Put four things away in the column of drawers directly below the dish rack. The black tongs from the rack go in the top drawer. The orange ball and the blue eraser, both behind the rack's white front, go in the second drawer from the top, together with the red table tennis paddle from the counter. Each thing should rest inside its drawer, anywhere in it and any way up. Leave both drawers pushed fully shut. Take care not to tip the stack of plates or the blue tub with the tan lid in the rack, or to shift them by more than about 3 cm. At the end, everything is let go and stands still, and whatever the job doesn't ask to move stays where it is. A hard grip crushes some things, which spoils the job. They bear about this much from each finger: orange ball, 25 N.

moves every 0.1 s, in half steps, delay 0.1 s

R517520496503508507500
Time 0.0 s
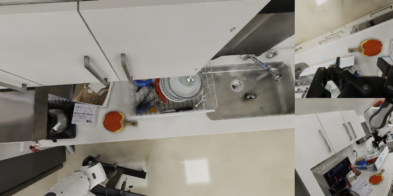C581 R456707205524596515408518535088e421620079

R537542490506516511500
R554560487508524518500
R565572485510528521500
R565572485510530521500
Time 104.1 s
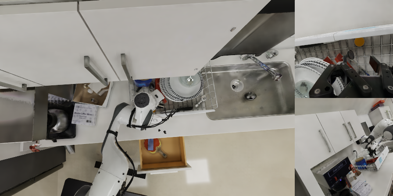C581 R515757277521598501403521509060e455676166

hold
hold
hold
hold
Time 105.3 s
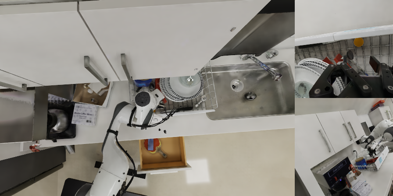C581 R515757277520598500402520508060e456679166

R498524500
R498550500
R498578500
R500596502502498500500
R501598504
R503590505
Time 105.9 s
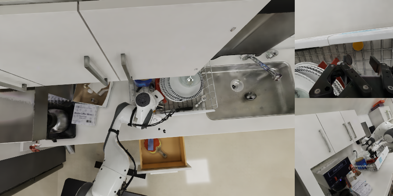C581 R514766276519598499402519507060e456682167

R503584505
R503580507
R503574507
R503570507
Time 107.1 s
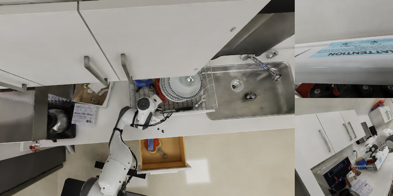C581 R514790275519598499402519506058e457693168

R502504509504502499483
R502504509504502499492
R502504509
R501506506
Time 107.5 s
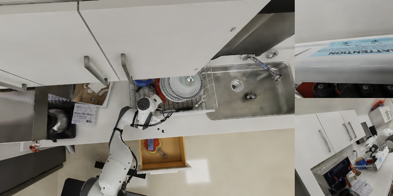C581 R515790275519598500402519506040e457693168

R501504504
R500504502
hold
hold
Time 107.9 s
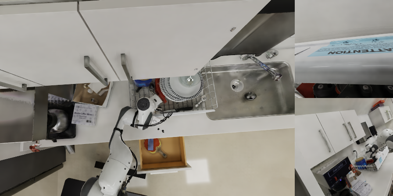C581 R515790276519598501402519507040e457693168

hold
R498478500
R496456499
R496418499
R497384495
R494356489
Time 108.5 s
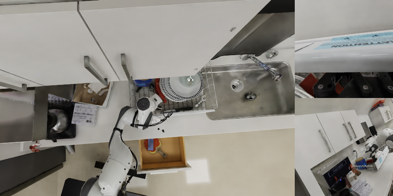C581 R516786277520598503402520508040e457691168

R490342479493500503500
R487346466491500502500
R485354456491498502500
R485384439489496502500
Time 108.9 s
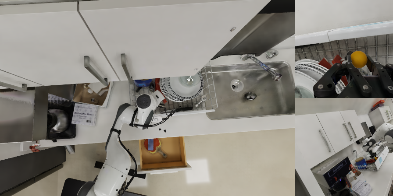C581 R517765280521598505403520510040e456682167

R486412425489496504500
R485448429489496504500
R485472437489496502500
R486486450489494502500
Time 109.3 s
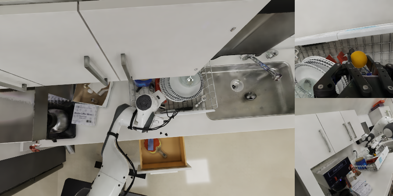C581 R517753276520598504402519510040e455671164

R488490461492494500500
R490490469492494498500
R492488472494494499500
R493488474494496499500
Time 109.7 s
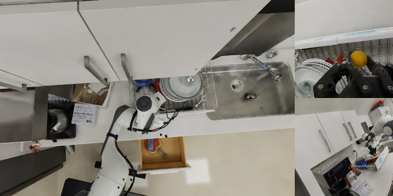C581 R516752273519598503402519509040e455668163

R495496474494498499500
R499508477
R499516484
R502516492
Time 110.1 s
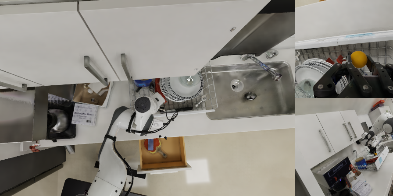C581 R515750271519598501402519507040e454664161

R502510500
R503504505
R503500507
R503500507
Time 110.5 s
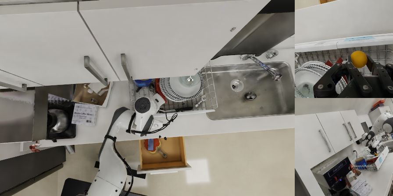C581 R515751269519598500402519507040e454664161

R503500507
R503500507
R501500506
R501500506
R501500506
R503500505
R503502505
R502504502
R502504502
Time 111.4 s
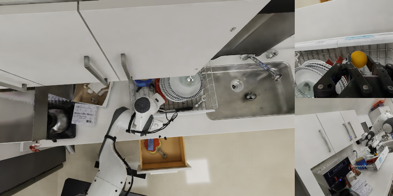C581 R515751270520598501402520507040e454664161

hold
hold
hold
hold
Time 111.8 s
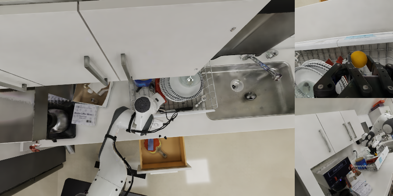C581 R515751271520598501402520507040e454665162

R499498496
R499500496
R494500470497510503500
R493500447495522505500
R486500421494532509500
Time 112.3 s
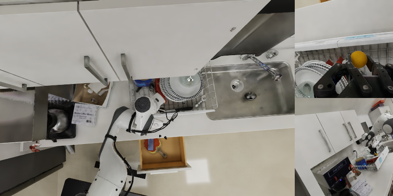C581 R516752270520598500402520509040e454665161

R479496399494540511500
R474490402494536511500
R468490395493536513500
R463494388495538513500
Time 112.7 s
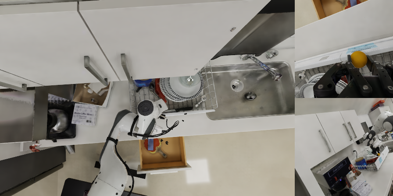C581 R517753260517598494405518525040e454660159

R462498391495536513500
R462502385495536513500
R460506385495534511500
R458510380495536511500
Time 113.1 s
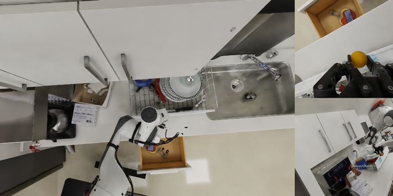C581 R515753247511599487410516541040e453653154

R461506406498526510500
R463510408500526508500
R463514406500526508500
R463522398500528508500
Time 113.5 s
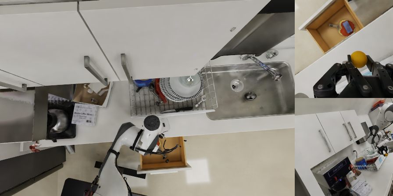C581 R514755234506598482416515553040e452647150

R466518413503524507500
R464520410503522507500
R463522408505524507500
R462526400503526507500
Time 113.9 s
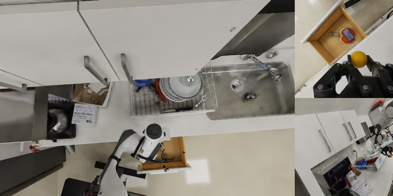C581 R512759223501598479423514562040e451643146

R465520415505522505500
R466522413505522505500
R464524410505522507500
R464528400503524507500
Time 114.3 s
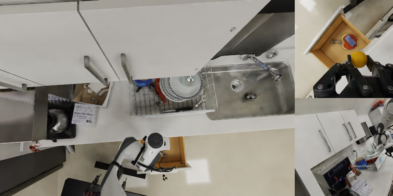C581 R511764211497597478429514569040e451639142

R467522415505522505500
R467524415505522505500
R466526413505522505500
R463530406503524507500
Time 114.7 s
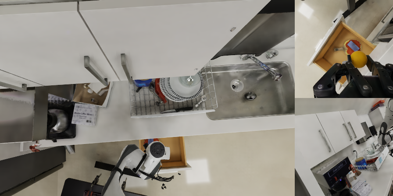C581 R509769199493597476436514576040e451637139

R466526419505520505500
R467534425505520505500
R467544427505520505500
R468554423503522505500
